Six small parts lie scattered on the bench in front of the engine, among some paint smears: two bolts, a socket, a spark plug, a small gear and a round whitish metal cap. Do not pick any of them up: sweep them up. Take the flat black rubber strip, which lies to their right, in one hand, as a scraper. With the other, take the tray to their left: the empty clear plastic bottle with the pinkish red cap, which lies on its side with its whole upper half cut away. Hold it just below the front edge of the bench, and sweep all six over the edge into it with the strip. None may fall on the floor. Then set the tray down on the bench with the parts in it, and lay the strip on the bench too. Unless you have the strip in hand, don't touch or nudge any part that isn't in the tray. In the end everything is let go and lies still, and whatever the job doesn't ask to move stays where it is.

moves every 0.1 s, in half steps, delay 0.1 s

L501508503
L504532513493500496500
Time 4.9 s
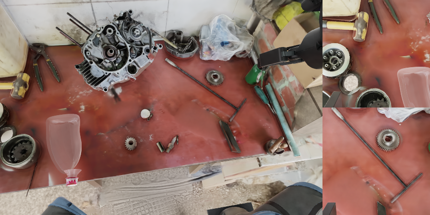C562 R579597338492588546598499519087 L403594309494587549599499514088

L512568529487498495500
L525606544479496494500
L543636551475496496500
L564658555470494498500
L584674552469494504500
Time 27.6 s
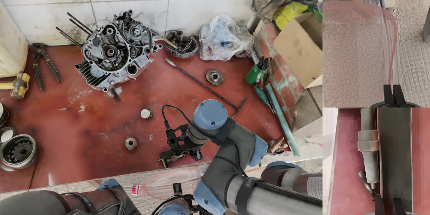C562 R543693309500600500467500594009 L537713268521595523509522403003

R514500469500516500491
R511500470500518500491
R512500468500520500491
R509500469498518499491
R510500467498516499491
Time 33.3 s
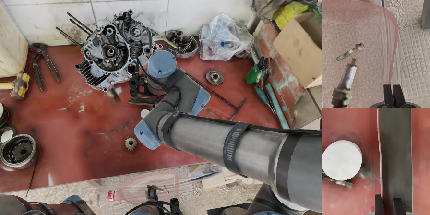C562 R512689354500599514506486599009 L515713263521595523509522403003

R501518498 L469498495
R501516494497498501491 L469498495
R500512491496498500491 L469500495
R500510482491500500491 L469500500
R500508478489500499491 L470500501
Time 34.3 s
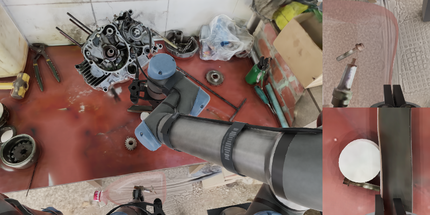C562 R512693346500600504506496600009 L504712263521595523509522403003

R499500466
R499500466
R499500466
R498500468
R498500468
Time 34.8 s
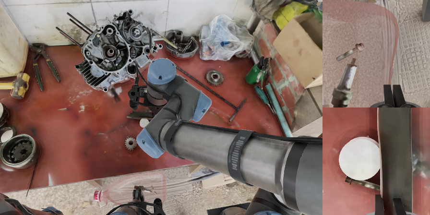C562 R512693339500600501506499600009 L504712263521595523509522403003

R498500468
R498500468
R498500468
R498500468
R498500468
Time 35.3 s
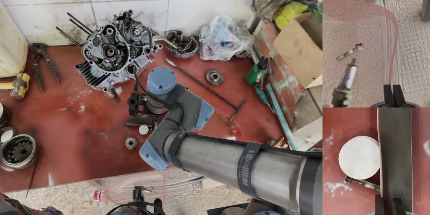C562 R512693332500600501506499600009 L504712263521595523509522403003

R498500468
R498500468
R498500468
R498500468
R498500468
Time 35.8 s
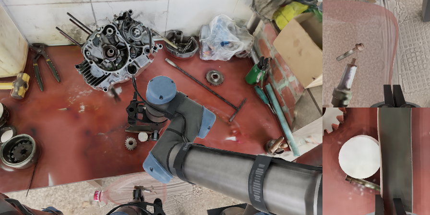C562 R512693325500600501506499600009 L504712263521595523509522403003

R498500468
R498500468
R498500468
R498500468
R500500469
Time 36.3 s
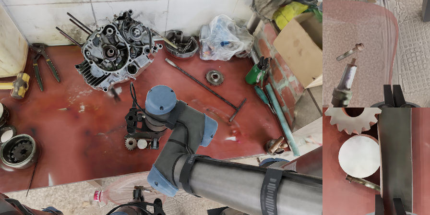C562 R512693318500600501506499600009 L504712263521595523509522403003

R498500468
R498500468
R498500468
R500500469
R499500466
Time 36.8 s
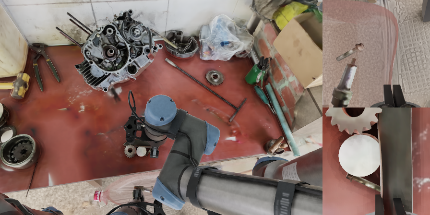C562 R512693310500600501506499600009 L504712263521595523509522403003

R499500466
R498500468
R500500469
R498500468
R498500468498496499491
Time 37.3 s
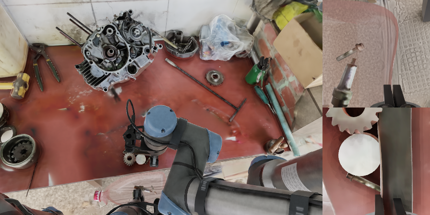C562 R512693303500600501506499600009 L504712263521595523509522403003

R498500468
R501500467498490499491
R501500467499486502491
R501500467500482500491
R501502467500482500491
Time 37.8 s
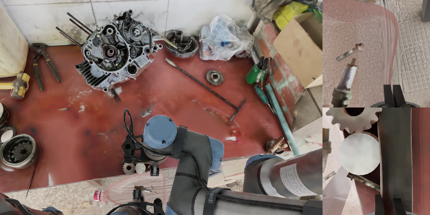C562 R512693296500600500499500600009 L504712263521595523509522403003

R503500468500484500491
R505500469500484500491
R502492474500490500491
R502486479
R502478492
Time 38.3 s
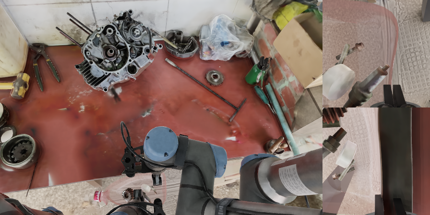C562 R512692289500600500488500599009 L504712263521595523509522403003

R499476497
R498476504
R498478504
R498480504
R499488502
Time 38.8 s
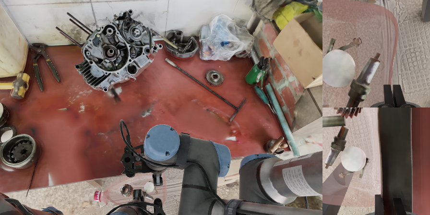C562 R512688289500600500488500599009 L504712263521595523509522403003

R499490502
R499490502
R498486504
R498488504
R498488504
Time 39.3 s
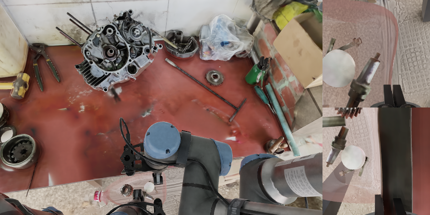C562 R512685289500600500488500599009 L504712263521595523509522403003

R498490504
R499490502
R499492502
R499492502
R498494504
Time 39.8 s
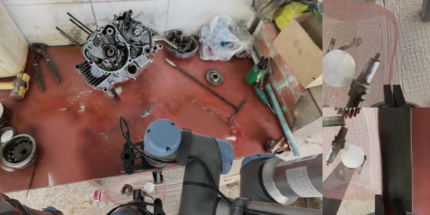C562 R512683290500600500488500599009 L504712263521595523509522403003

R499494502
R499494502
R497494501
R497494501
R499494502
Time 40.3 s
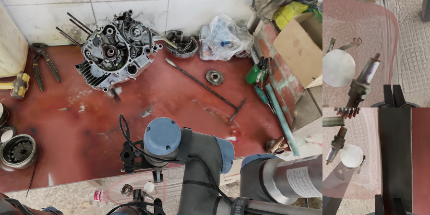C562 R512682290500600500488500599009 L504712263521595523509522403003

R499494502
R499494502
R499494502
R499494502
R499494502
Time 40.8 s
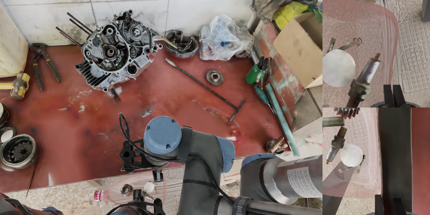C562 R512681291500600500488500599009 L504712263521595523509522403003

R497496501
hold
hold
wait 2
R507500508
R527504527
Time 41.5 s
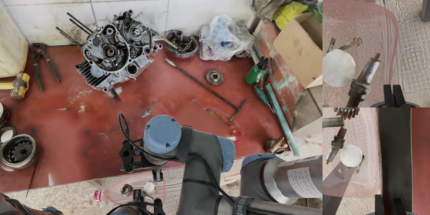C562 R512680291500600500488500599009 L504712263521595523509522403003

R556506553
R589510577
R616512589
R641514590
R657514580
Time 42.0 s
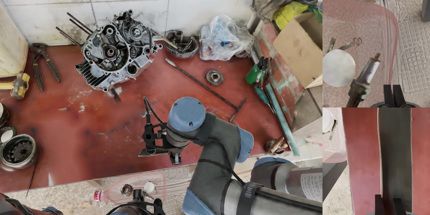C562 R529682305500600500488500599009 L504712263521595523509522403003

R665514564
R665516546
R654514529
R632512514
R601508504
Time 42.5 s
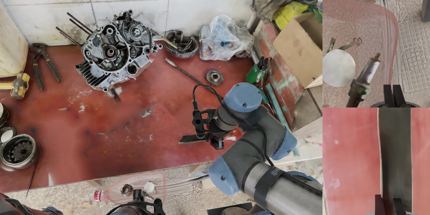C562 R565685317500600500488500599009 L504712263521595523509522403003

R564506499
R530504499
R508502497
hold
hold
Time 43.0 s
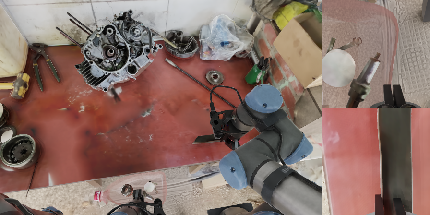C562 R575686318500600500488500599009 L504712263521595523509522403003

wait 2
L502500487
L503500477
L505494469
L503488472
L502462479
L500440487
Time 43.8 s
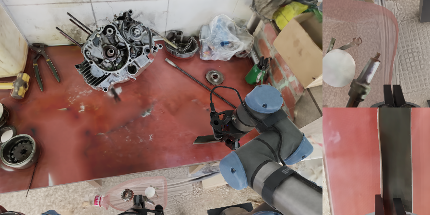C562 R576686317500600500488500599009 L505711258521595523509522403003

L502416496
L502408501
L502404501
L502404501
L500420513
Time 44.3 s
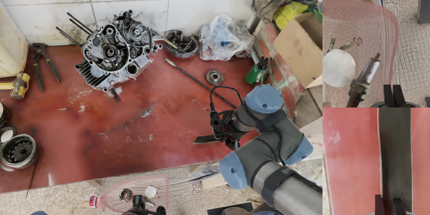C562 R576686317500600500488500599009 L505692257521595523509521403003

L496432525
L496466521
L500484509
hold
hold
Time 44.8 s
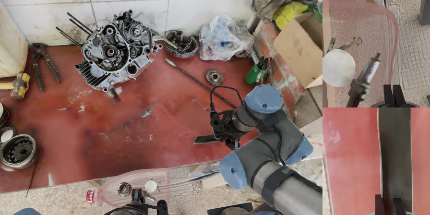C562 R576686317500600500488500599009 L504682260521595523509522403003

hold
L501498543499498502498
L491498641503496504498
L468506733509496505498
L454512721509496505498
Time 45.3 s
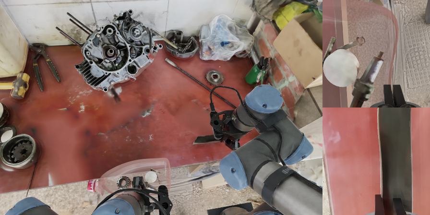C562 R576686317500600500488500599009 L503681274519595525511523403003

L469512619
L490502533
hold
hold
hold
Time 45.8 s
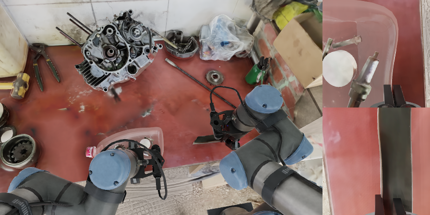C562 R576686317500600500488500599009 L499683296518594528512526404003

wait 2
R500504500 L500504500
R500508500 L500506500
R499512502 L500510500
R499512502 L499512497
R500512500 L499514497
R500510500 L499510497
R500510500 L500508500
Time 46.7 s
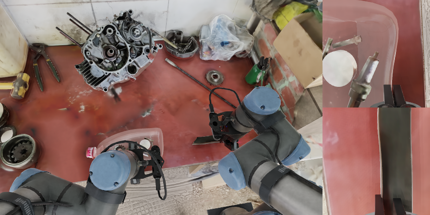C562 R575688318500600500488500599009 L499685296518594528512526404003

R500508500 L500508500
R500510500 L500510500
R500508500 L498510499
R499508502 L498508499
R500506500 L499508497
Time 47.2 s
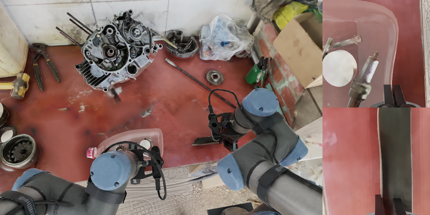C562 R575690317500600500488500599009 L498686296518594528512526404003

R500506500 L501506498
R500506500 L501506498
R499506502 L500506500
R500506500 L500506500
R500506500 L501508498
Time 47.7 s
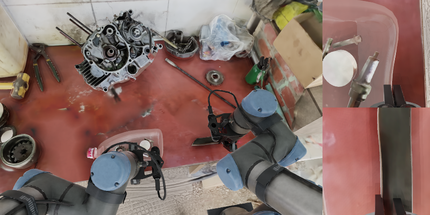C562 R575691318500600500488500599009 L499687296518594528511526404003

R500506500 L499506497
R499506502 L499506497
R500506500 L498504499
R500506500 L500506500
R500506500 L500506500
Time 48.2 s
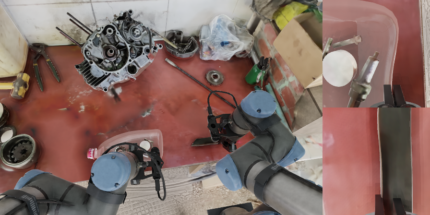C562 R575693318500600500488500599009 L498688296518594528512526404003

R500504500 L500506500
hold
hold
hold
hold
R500500500500500500540 L499502497500500500528
